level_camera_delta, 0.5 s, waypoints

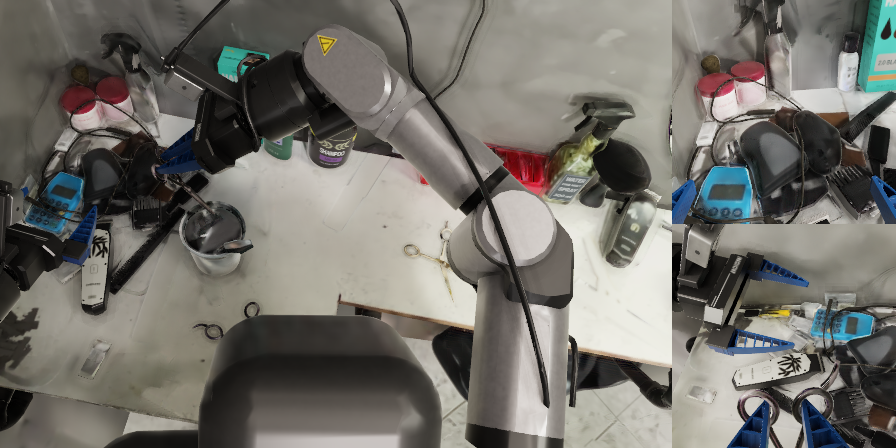R -162 629 445, -80 59 -12, -3 17 98, 18. L -334 737 435, 22 27 94, 97 2 -23, 101. Camera 863, 8 86 50, 100 -10 0

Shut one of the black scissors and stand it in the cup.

R484497490508494507482
